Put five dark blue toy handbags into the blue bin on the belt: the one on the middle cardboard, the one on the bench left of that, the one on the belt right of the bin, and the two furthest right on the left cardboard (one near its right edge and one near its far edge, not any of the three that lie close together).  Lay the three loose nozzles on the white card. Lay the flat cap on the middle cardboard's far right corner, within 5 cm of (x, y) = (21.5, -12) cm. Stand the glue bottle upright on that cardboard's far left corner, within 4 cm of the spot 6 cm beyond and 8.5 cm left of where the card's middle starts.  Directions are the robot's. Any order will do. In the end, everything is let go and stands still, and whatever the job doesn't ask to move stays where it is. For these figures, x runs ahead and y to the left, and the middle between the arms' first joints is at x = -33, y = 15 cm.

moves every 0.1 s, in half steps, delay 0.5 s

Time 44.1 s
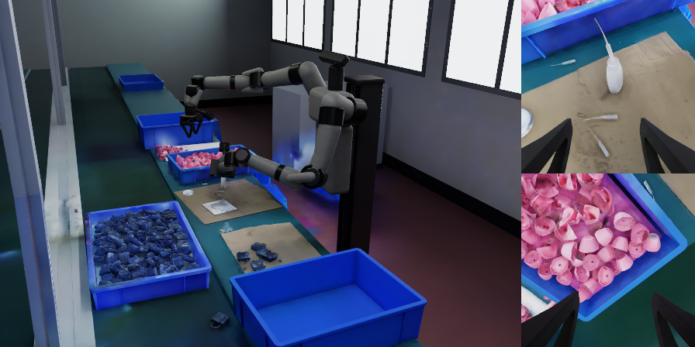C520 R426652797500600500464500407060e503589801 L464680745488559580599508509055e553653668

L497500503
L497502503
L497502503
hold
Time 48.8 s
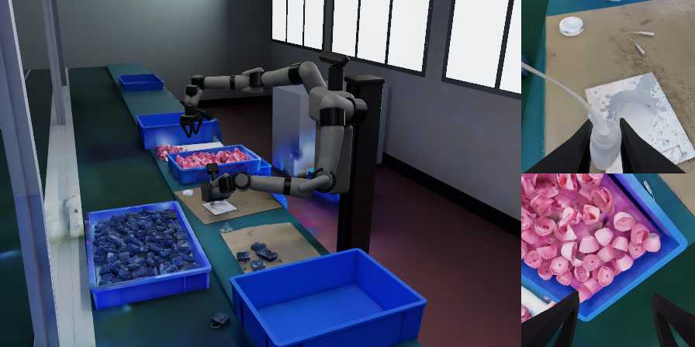C520 R426652797500600500464500407060e503589801 L456687699476554581596501528021e560652658

L497506503
hold
hold
hold
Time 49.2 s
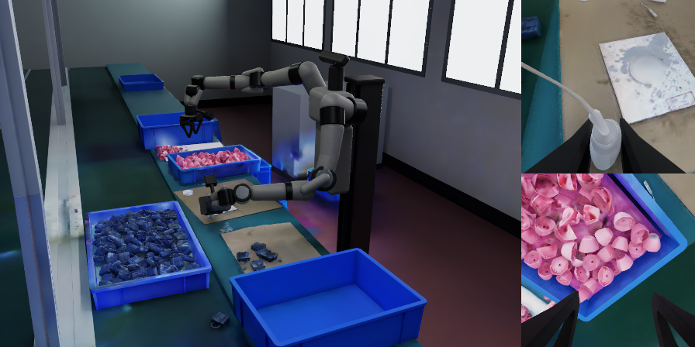C520 R426652797500600500464500407060e503589801 L456693687475555580595500530021e559650656

hold
hold
hold
L501502498500500500538
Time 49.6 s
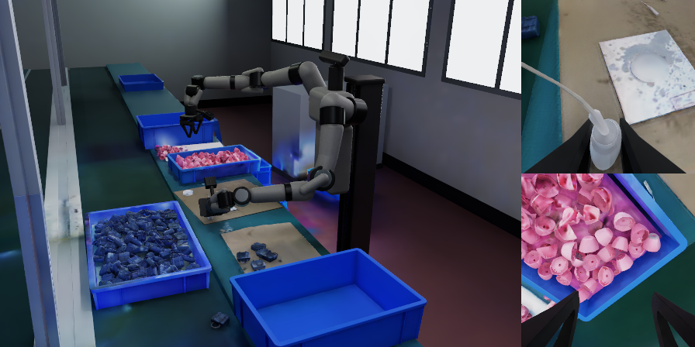C520 R426652797500600500464500407060e503589801 L456695687475554580596500529021e558650657

L501502498500500500538
L498498499500500500527
L498494499499500502508
hold
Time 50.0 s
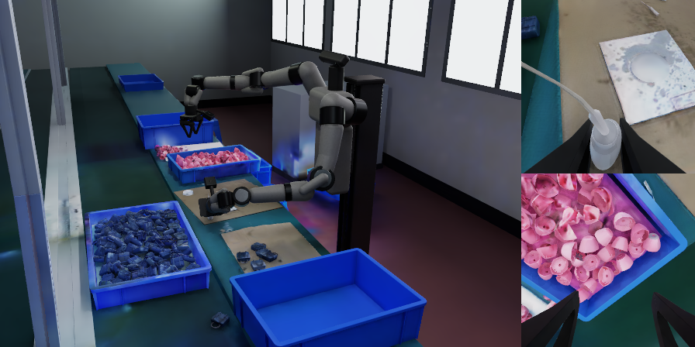C520 R426652797500600500464500407060e503589801 L456695687475554580596500529021e558650657

hold
L497496501
hold
hold
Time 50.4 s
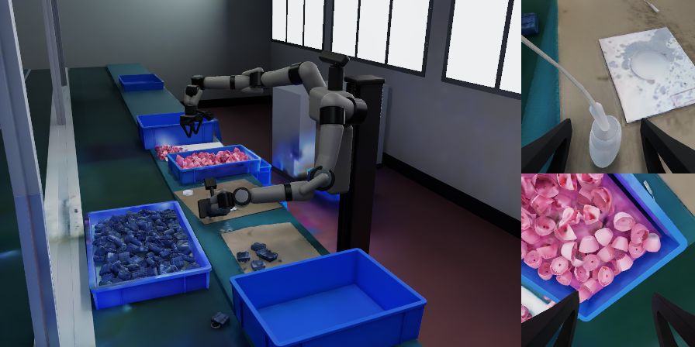C520 R426652797500600500464500407060e503589801 L456696687475554580596500529056e558650657

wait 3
R510512489500496500500 L506490483
R520524475500492500500 L512478468
R532538454498488499490 L526464441
R541548447498488499490 L536458426
R554566435498484499486 L550450412
R560576429501480498492 L564450406e557460433
R564580425501478498487 L570456413e561454433
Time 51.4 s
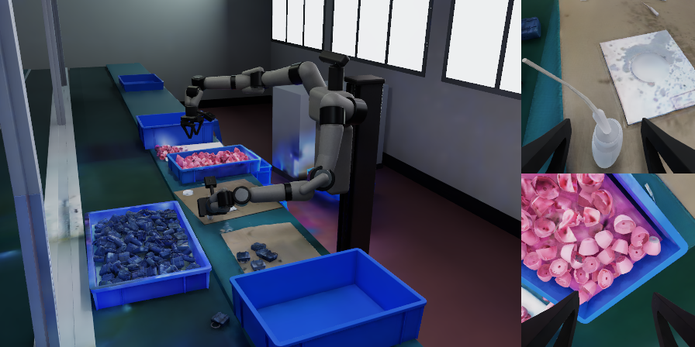C520 R427653796500600501467501406060e504589803 L456693686475554580596501529057e559650656

R565580422500480500491 L568460414
R564580424500480500487 L557460433
R564578424501478498492 L551472448
R557574427501480498492 L544486463e531460469
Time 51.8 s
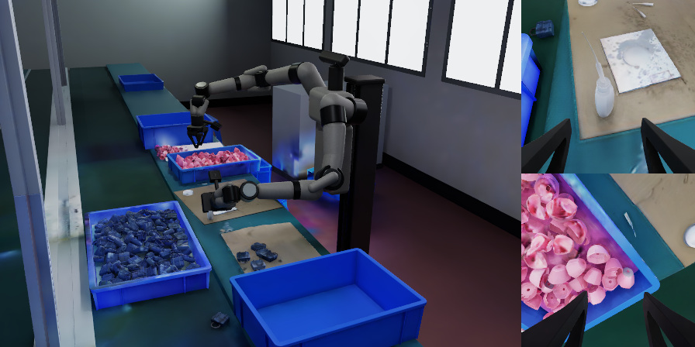C520 R436663782499600499477499403043e509589809 L463682671474553581596502529057e566647648

R555568426499482497500 L534490470e526456469
R544558439498486499500 L517496478
R537552452498488499500e494544493 L502496490
R525544467498492499500e495540496
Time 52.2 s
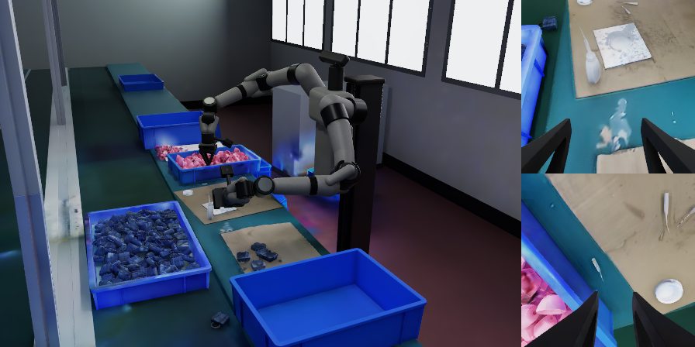C520 R448678767499600500492500400026e511592811 L474672655473554580595502530057e576639637

R519540477 Le497478490
R508522490 Le497478490
R505508493 L500498494
R501504496 L498500493
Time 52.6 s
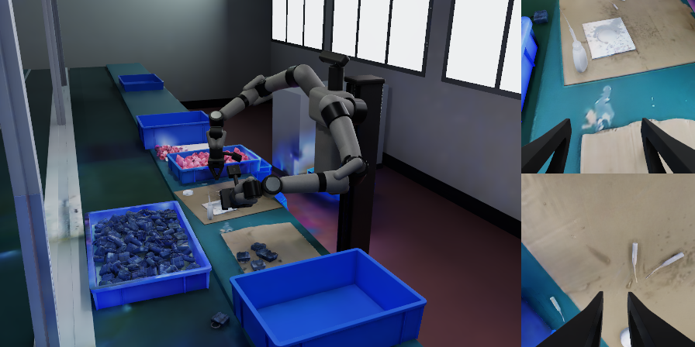C520 R457690754499600500503500400020e509599809 L480670650476555580596500529057e581634633

R501504496
R501504496
R501504496
R503502499
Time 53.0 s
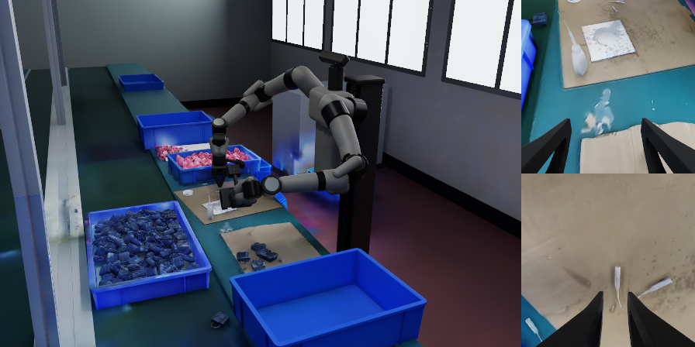C520 R460695751500600500505500400020e509603809 L480670651476554581596500529057e581632632

R501502498
hold
hold
hold
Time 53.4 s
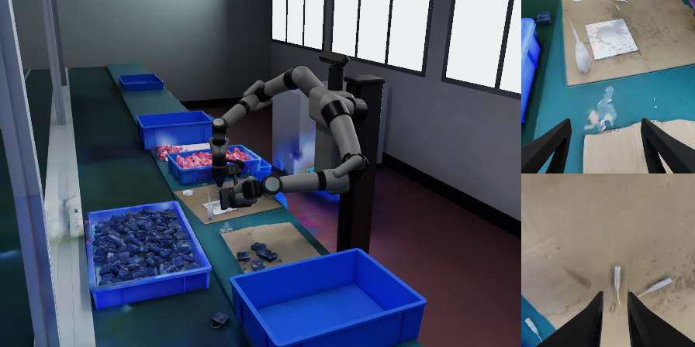C520 R460696751499600500506500400020e509604809 L480670650475554580596500529057e581632632

hold
R502512501
R504524500
R505526498
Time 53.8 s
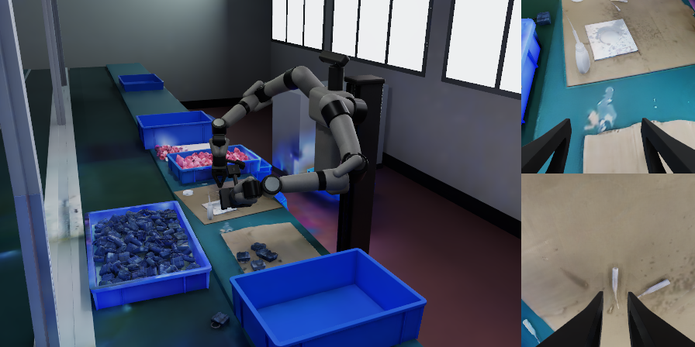C520 R460696750499600500506500400020e508604809 L480670651475554580596501529057e581631632

R503522499
R500514500
R500508500
R497506501
R499508502
R499506502
